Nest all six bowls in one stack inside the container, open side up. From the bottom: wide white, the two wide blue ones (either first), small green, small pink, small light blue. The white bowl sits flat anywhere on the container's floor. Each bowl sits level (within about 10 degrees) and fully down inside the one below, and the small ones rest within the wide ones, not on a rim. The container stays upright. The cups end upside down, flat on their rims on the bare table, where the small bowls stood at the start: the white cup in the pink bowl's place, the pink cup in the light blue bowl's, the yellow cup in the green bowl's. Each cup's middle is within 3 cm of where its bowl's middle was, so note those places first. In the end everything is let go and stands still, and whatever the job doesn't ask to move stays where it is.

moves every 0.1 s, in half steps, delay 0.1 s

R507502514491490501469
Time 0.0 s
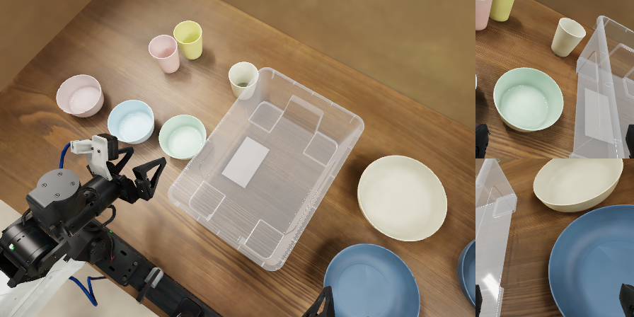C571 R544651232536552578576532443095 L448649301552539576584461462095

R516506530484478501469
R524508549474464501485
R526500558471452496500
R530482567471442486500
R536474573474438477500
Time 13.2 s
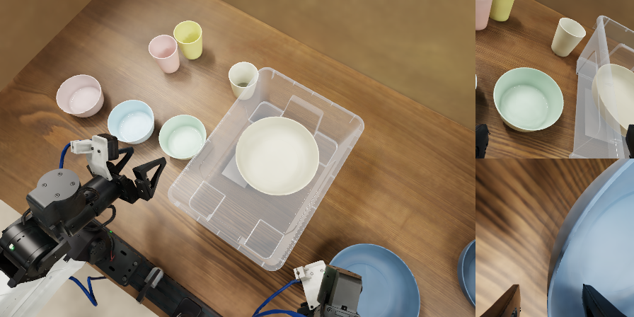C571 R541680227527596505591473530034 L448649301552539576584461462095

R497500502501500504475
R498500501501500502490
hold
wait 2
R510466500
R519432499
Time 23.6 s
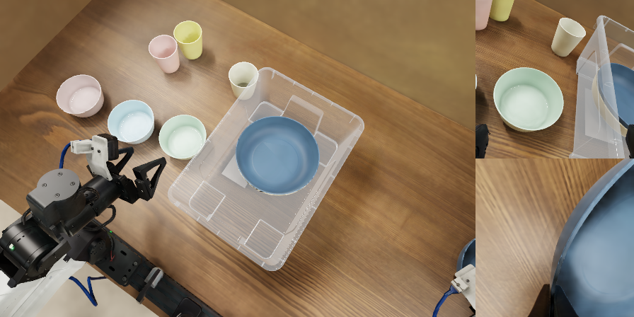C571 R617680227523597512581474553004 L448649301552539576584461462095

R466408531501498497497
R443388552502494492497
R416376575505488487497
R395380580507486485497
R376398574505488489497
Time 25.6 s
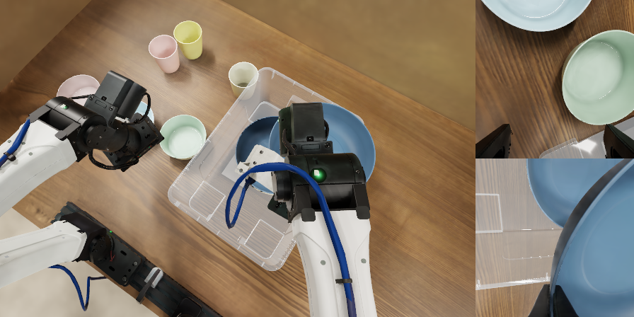C571 R518640281513598517550479584004 L445662310509598520577481561065

R428590547508496497497 L521528510494492487500
R452616526 L509520499494494495500
R480618499497504495497 L500512493493496497500
R495604493497504495497 L499510496
R500572493 L498508497
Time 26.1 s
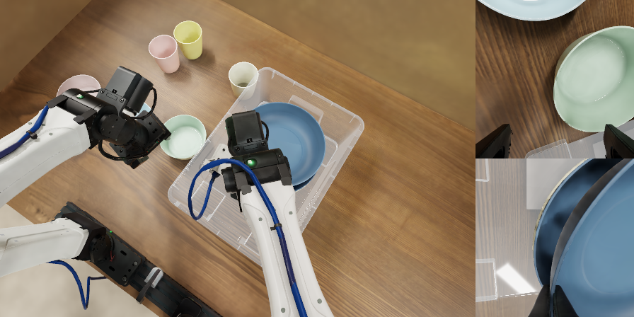C571 R504662290512597520547477585004 L448666312513598516573480565064

R502550496 L498508497
R501524497 L498508497
R501508497 L499506498
hold
R500496500504498495497
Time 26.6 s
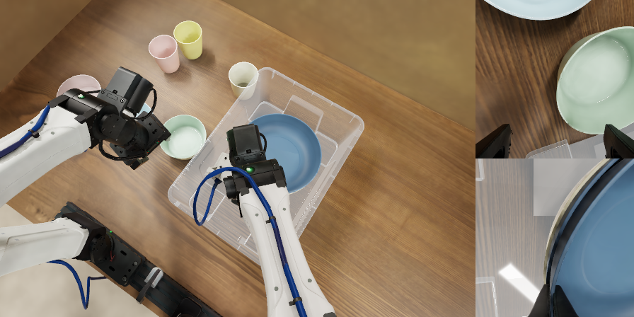C571 R504671289512597519548477585004 L448667312513598514573481566064

R500496500504498495497
R500496500
R500494500
R500492500
R500492500
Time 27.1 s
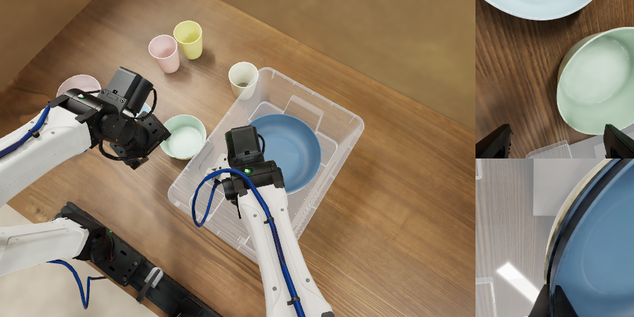C571 R504672289514597520547476585004 L448667312513598514573481566064

R500492500
R498492501
R498492501
R498492501
R498492501501500502537 L505532507
R498492501500500500537 L509562513
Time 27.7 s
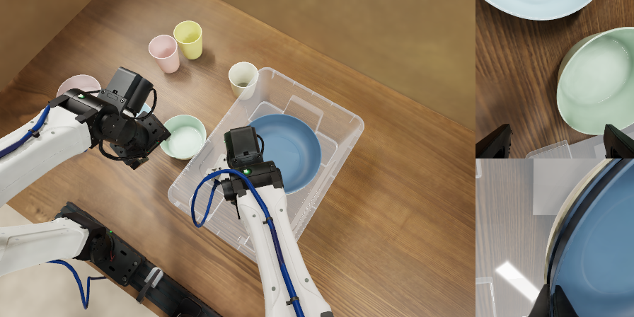C571 R504672289514597520547476585010 L448667312514598515572480566064

R498494501500500500523 L509576506498500501500
L507572500
R501462502498502501500 L504540499
R503428505500506500500 L502518496
R521398495507532503500 L503500498
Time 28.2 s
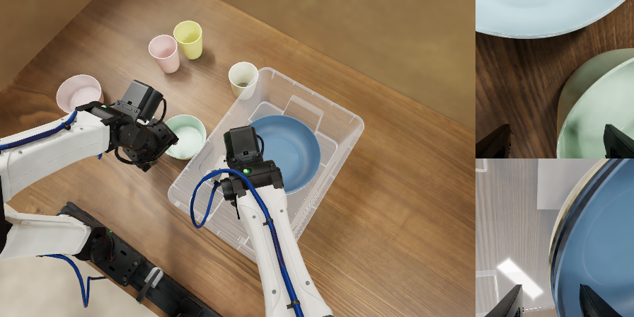C571 R505670288515597517546478586039 L449680314514598515572480567064

R540386480511558502500 L504498499
R566392452511576502500 L504498499500500500460
R581402441513584501500 L504498499500500500460
R607420426510572500500 L504498499500500500460
R618434413509556499500 L504498499500502500475
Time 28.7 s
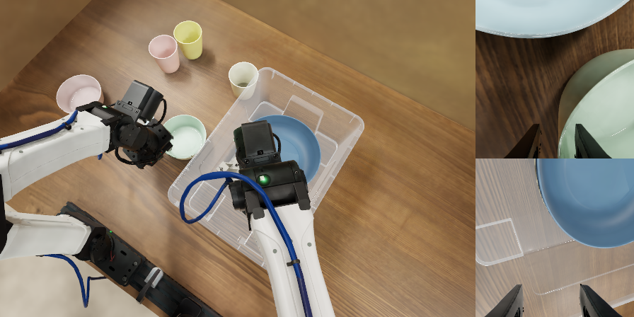C571 R512651279520597513568477569039 L449680314514598515571480567025

R626460398504538499500 L504498499500502500491
R627484385497524499500
R627504385493514500500
R621518387490506500500
R595524405490500502500 L502466510
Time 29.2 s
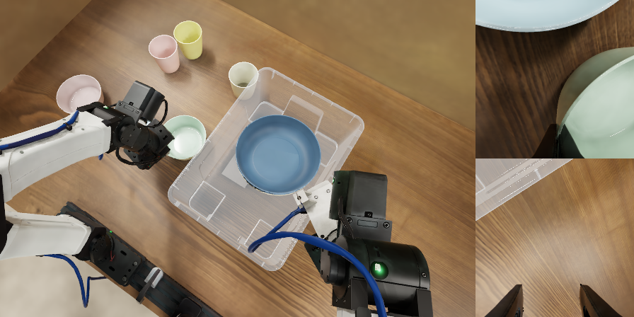C571 R541639256526596513586471541039 L450680314514598515572480567003

R572524428492494503500 L503432518
R538520467495490506500 L510386535505498497498
R512518486495490506500 L518354551513498494498
R500516500497492507500 L522332553516496491498
R500516500497496507500 L521326548517494493498
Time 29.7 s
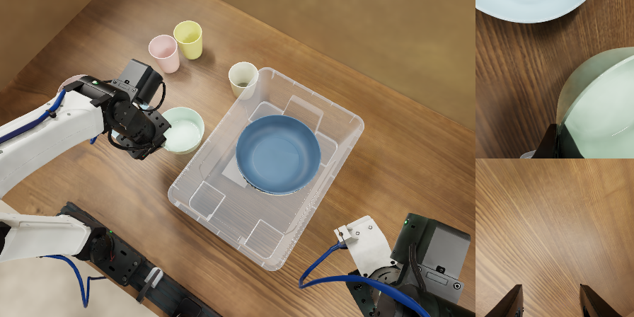C571 R553640245527596510586471542039 L450665315511599509572486568003

R500514500497498507500 L541334535514492493498
R502514499 L564344522513492494498
R501512502 L598384498509492496498
R501510502 L618422481506490498498
R501508502 L630464466504486499498
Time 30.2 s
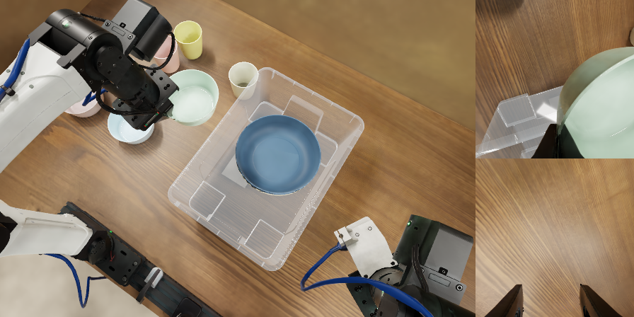C571 R553641244525596510586473543039 L461636318514598513572481567003

R501506502 L633488464504484499498
R500504500 L625522462504482499498
L620546466504482499498
L613568470506482498498
L606584470504484499498
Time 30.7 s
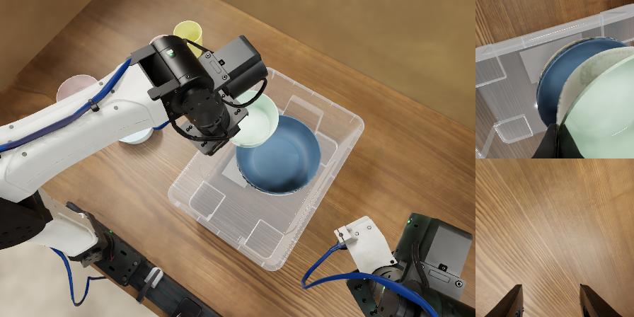C571 R553642244524597509586475543039 L493639306515598512573481566003

L587600474504484502498
L569616476502486506498
L534614489503488508498
L507606500503490508498
L489580508503492508498
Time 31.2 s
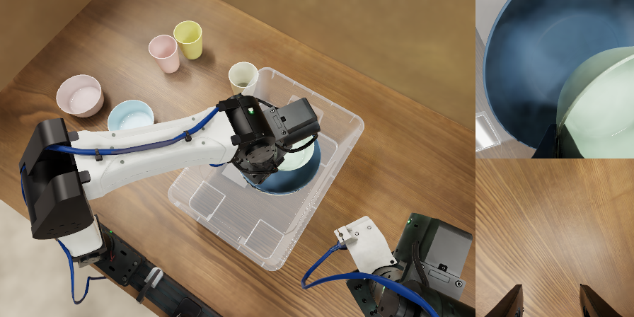C571 R553642244524597509586475543039 L512660299516598513569479569003

L487562509503494505498
L487538509503496505498
L487520509503496505498
L491510511503498505498
L491508511505498504498
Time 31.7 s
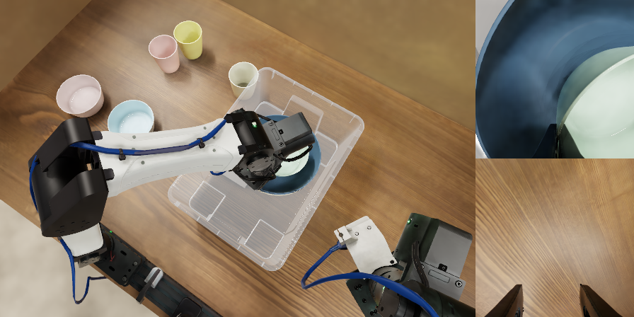C571 R553642244524597509586475543039 L511669299515598513568481570003

L491508511505498504498
L491508511505498504498
L492508510
L495506506
L497504502
hold
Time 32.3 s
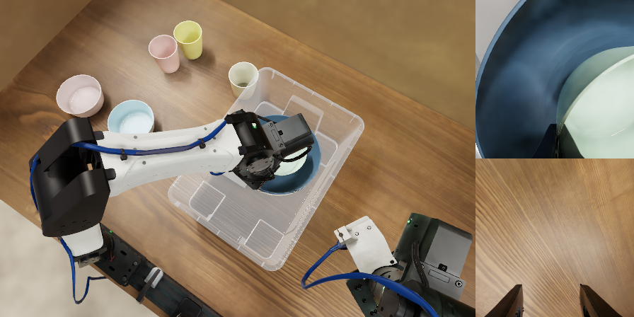C571 R553642244524597509586475543039 L510670300513598515568480570003

hold
hold
hold
L500500500499500498526
L500500500499500498526
L500500500498500501517
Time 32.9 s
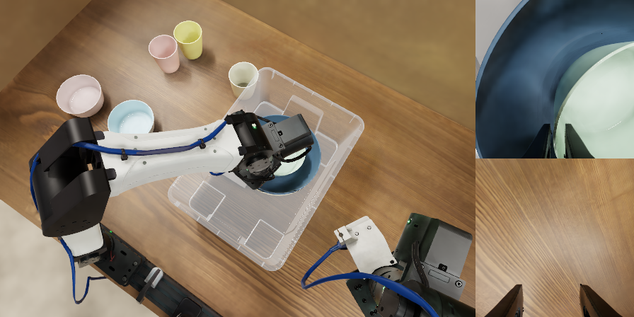C571 R553642244524597509586475543039 L510670300513598515568480570019

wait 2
L503496501
L504462502
L505426504
L484388509503498493500
L460364513504496488500
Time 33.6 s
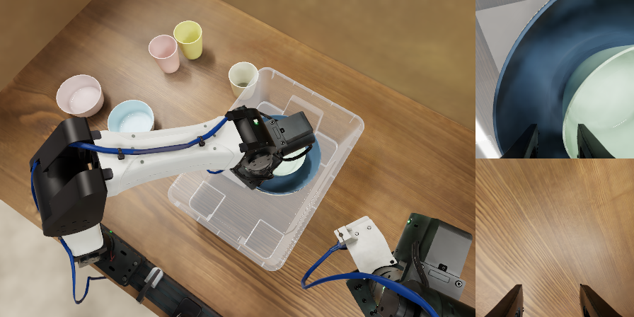C571 R553642244524597509586475543039 L508666299508599513569485571028

L419360517504496488500
L405356525507498483500
L381396532507502485500
L362440533503506491500
L345482532499508498500
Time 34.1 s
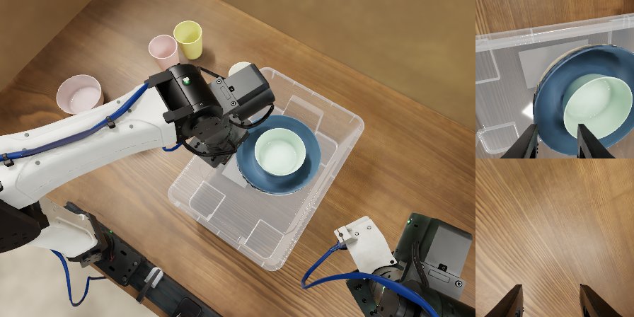C571 R553642244524597509586475543039 L488644306512598517563480575028

L344498531500512500500
L345500530500516500500
L347498528502518499500
L350498529502520499500
L353500527502522499500
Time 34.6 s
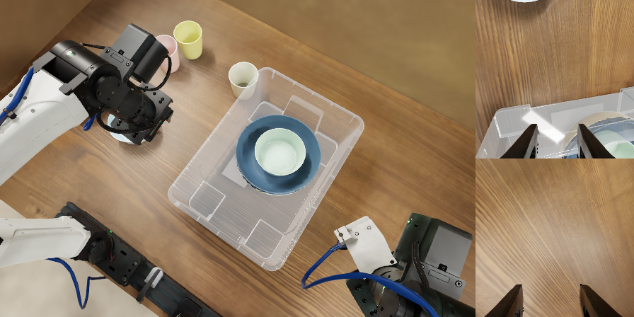C571 R553642244524597509586475543039 L453644316510598517560481578028

L357502529501524497536
L360504529501526497536
L365510533503526498517
L369514542503526498500
L370516551506524498500
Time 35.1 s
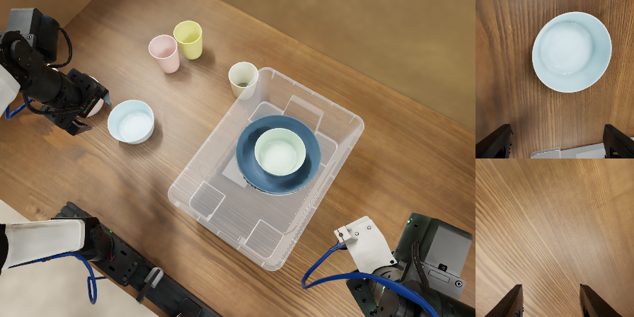C571 R553642244524597509586475543039 L419647324509599514559484579064

L369514560509522499500
L368518565512520499500
L365520569512518499500
L377534568512516499500
L387544569513516501500
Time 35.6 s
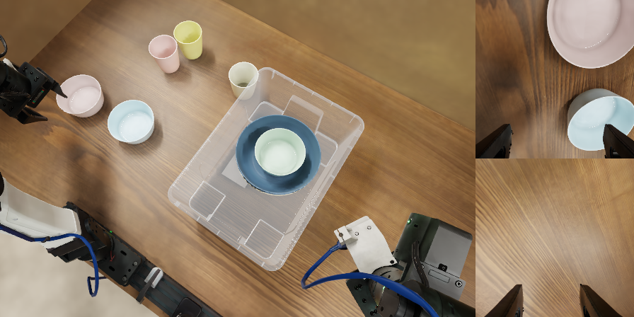C571 R553642244524597509586475543039 L388655334511599511561484577064

L437554553510514500500
L477556540510512500500
L500530524509508499500
L513514508503506498500
L516506501502506496500
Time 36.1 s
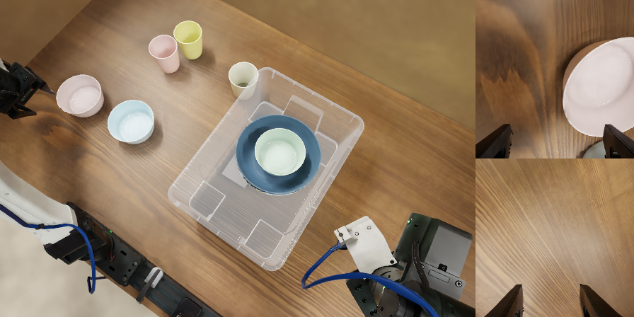C571 R553642244524597509586475543039 L376666342510598515564482574064

L514504503502504496500
L514502503502504496500
L513502505502504496500
L511500505
L509500503
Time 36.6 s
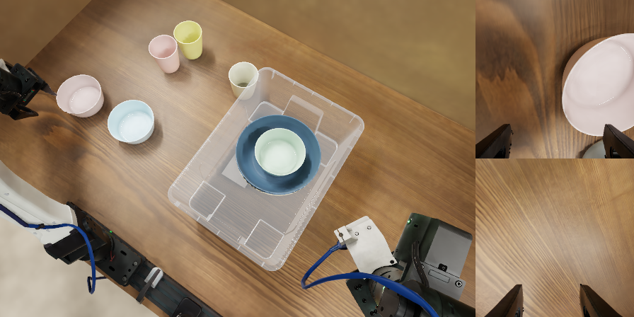C571 R553642244524597509586475543039 L376666342511598515565481574064

L506500501
hold
hold
hold
L505532507
L512564514
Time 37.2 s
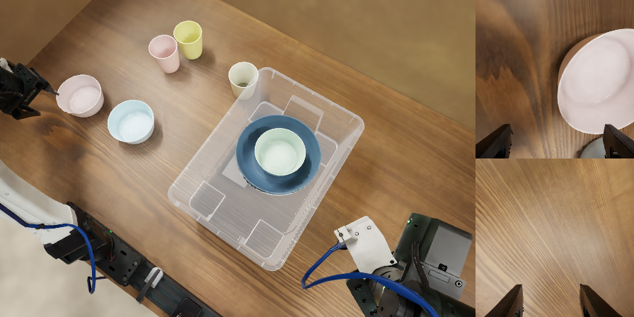C571 R553642244524597509586475543039 L377667343512598517566480573064

L518582509
L518584502492498496500
L510552498493496497500
L502524496496496498500
L499506498
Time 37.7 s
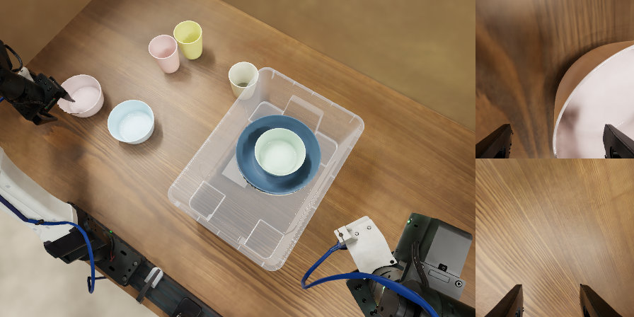C571 R553642244524597509586475543039 L380680345512598516567480571064

L497502499
L497502499
L497504499
L497502499497496499460
L497502499497496499460
L497500499500498500460
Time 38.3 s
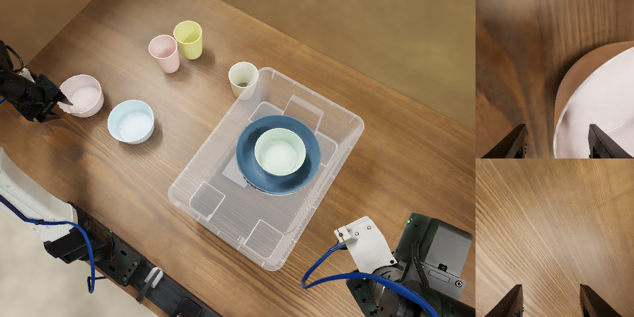C571 R553642244524597509586475543039 L380680345512598516567480572044

L497498499500498500476
L497498499500500500491
L497498499
L497498499
L497498502
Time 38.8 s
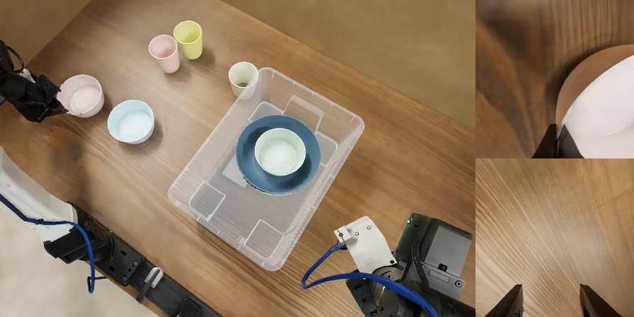C571 R553642244524597509586475543039 L380681345512598516566480573003

L506464505
L516430509
L538394505
L559364508512500506498
L584346495516500509498
L594344488516498509498
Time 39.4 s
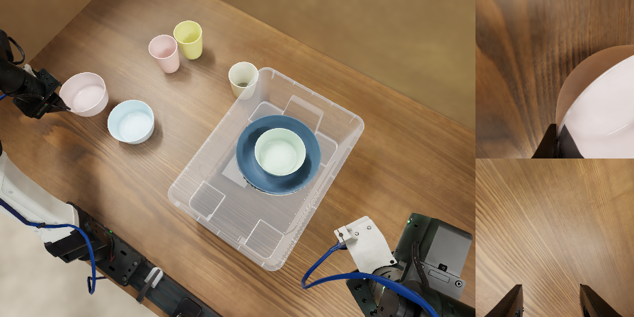C571 R553642244524597509586475543039 L389669341516598510567482573003

L608360474512496506498
L616376468511494505498
L626396461511492505498
L632410455511490505498
L637428449509488503498
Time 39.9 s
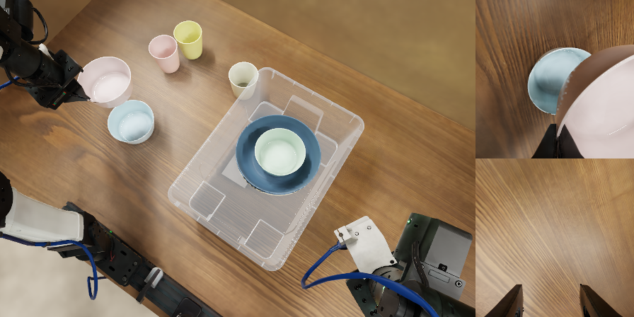C571 R553642244524597509586475543040 L416645333515598512570481569003

L641446441507486503498
L641460436501484502498
L640468432499482503498
L636468437501482502498
L638460446506480501498
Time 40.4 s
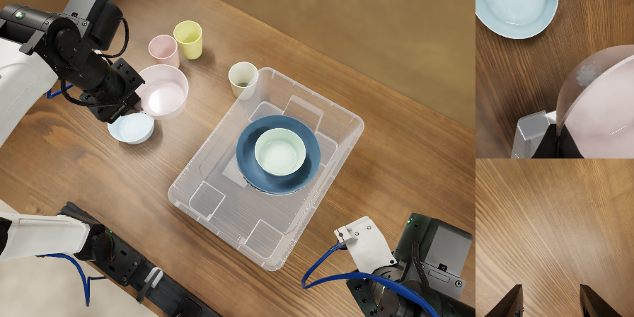C571 R553642244524597509586475543040 L449637320514598511573482566003

L639466455507480500498
L641486458504478499498
L638516460503480501498
L639532465504480499498
L636550471506482498498
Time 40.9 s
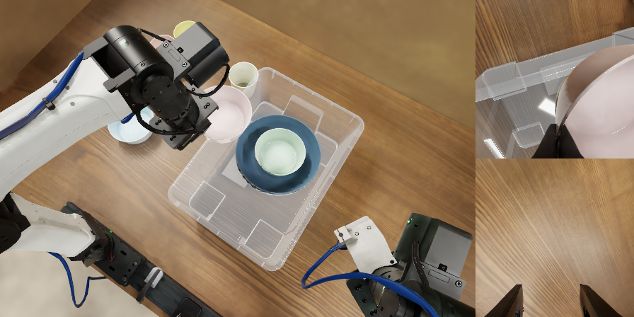C571 R553642244524597509586475543040 L481637307513599511573483567003

L633564474506484498498
L621578477507486500498
L613586477506488498498
L571586490506490498498
L534586500506490498498
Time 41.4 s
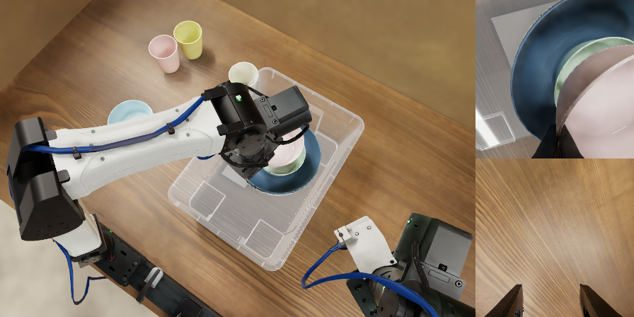C571 R553642244524597509586475543040 L508655300513598512570483569003

L502570506506492501498
L487568502503494508498
L487544502503498508498
L490524502503498505498
L492510503503498505498
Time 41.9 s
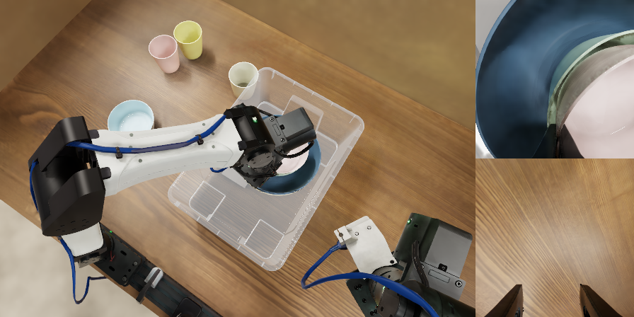C571 R553642244524597509586475543040 L511667300514598513568481571003

L492508503
L492508503
L492506503
L494506502
L494506499
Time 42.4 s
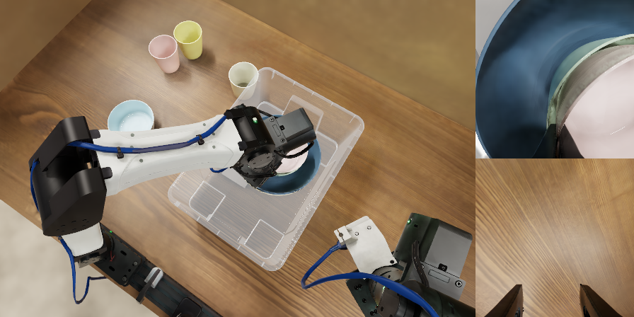C571 R553642244524597509586475543040 L511667300514598514568481571003

L494506499
L496504498
hold
hold
hold
L499500498500502500534
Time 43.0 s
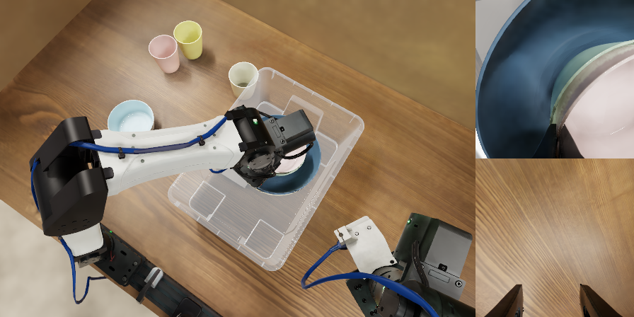C571 R553642244524597509586475543040 L510668300512598515568481571003

L500500500500500500534
L500500500500500500521
hold
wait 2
L501466502
L502432503
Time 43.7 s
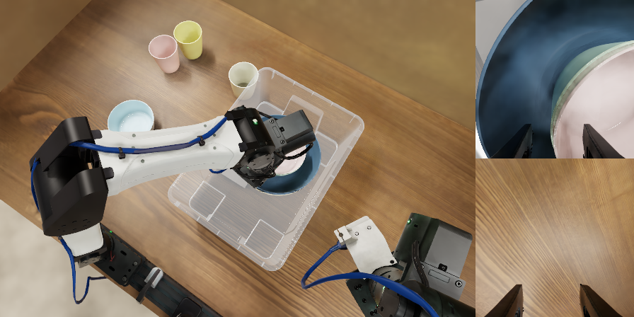C571 R553642244524597509586475543040 L510668300511598514568482571036

L474396511503500493500
L452374519505498487500
L407372521506498488500
L383376528507498485500
L361414528505500489500
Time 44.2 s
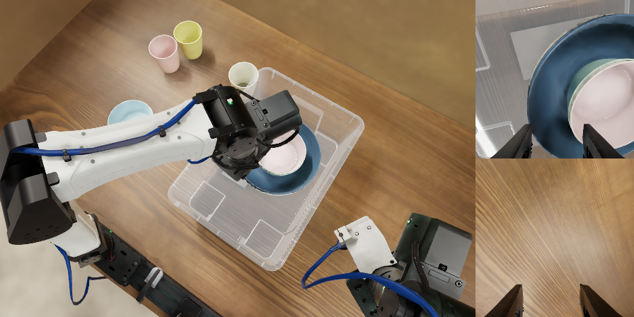C571 R553642244524597509586475543040 L498652301509599514567484573036

L351444528503504493500
L346472527501508497528
L347484528499510496528
L349498527501514494514
L350506526501516494500
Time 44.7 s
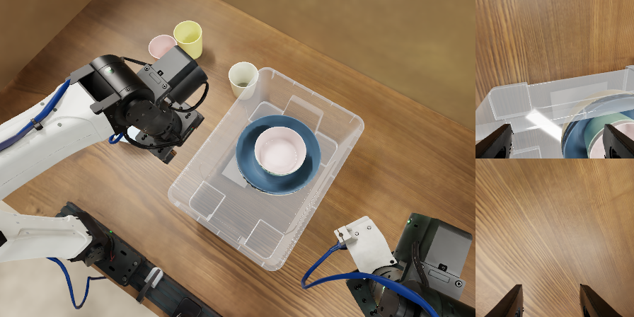C571 R553642244524597509586475543040 L464644309509598516562482577064

L355516526501518494500
L359524528502520496500
L365534530504522495500
L371540536507524493500
L386552535508524494500
